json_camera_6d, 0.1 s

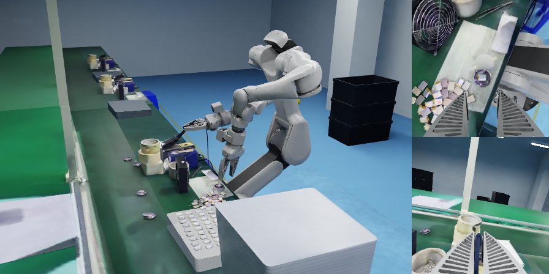R -100 -47 2069, -94 25 -23, -33 -48 81, 13. L 91 172 1818, -17 85 49, 72 -23 65, 59. Camera 865, 0 -94 -34
{"right": {"position": [-0.100, -0.047, 2.069], "rotation": [-0.086, -0.840, -0.536, -0.327, -0.484, 0.812], "gripper": 0.013}, "left": {"position": [0.091, 0.172, 1.818], "rotation": [-0.672, -0.469, 0.573, 0.720, -0.232, 0.654], "gripper": 0.059}}

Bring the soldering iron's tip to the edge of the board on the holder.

{"right": {"position": [-0.090, -0.056, 2.067], "rotation": [-0.089, -0.839, -0.536, -0.328, -0.484, 0.811], "gripper": 0.000}, "left": {"position": [0.091, 0.173, 1.818], "rotation": [-0.671, -0.470, 0.573, 0.721, -0.230, 0.654], "gripper": 0.060}}
